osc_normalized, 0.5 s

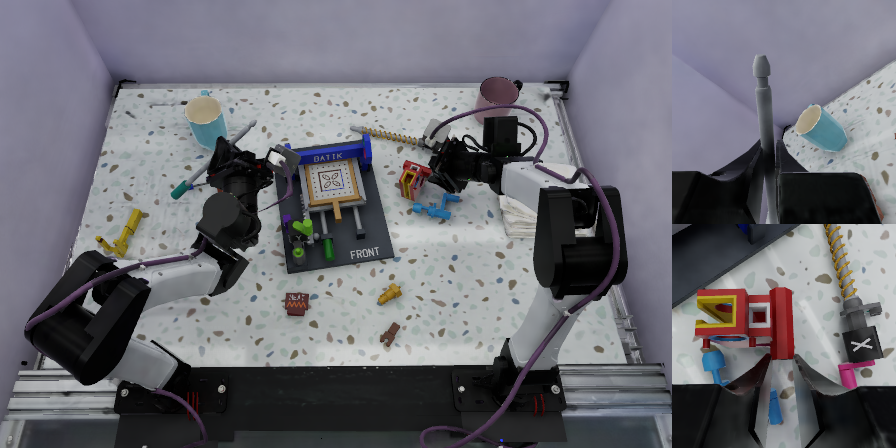R 441 -200 63, 49 65 -58, 86 -48 19, 21. L 385 202 240, 98 7 17, 17 -64 -75, 9. Camera -168 10 949, 48 0 -88, -1 -100 0

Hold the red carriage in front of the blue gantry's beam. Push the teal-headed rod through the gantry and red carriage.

[-0.004, 0.001, 0.013, -0.003, -0.011, -0.004, 1.00, -0.256, -0.188, -0.142, 0.385, 0.092, -0.130, 1.00]
